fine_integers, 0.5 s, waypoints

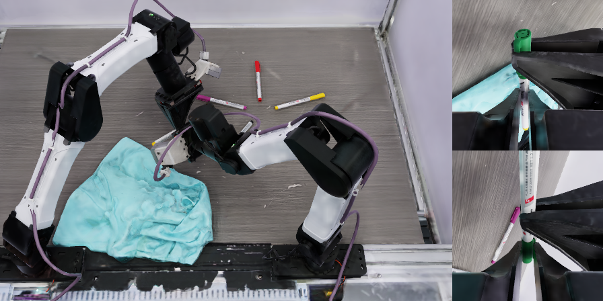R 314 -36 110, 68 52 -51, 41 32 86, 13. L 298 -1 115, -33 -39 -86, -69 -52 50, 9. Camera -422 -101 1070, 56 -1 -83, -1 -100 0
31418,-3595,10969,10624,21587,12167,1286,29802,-147,11472,23596,-11336,-1891,874

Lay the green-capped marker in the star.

31442,-3585,11004,10640,21639,12064,0,29785,-205,11462,23594,-11337,-1892,3228
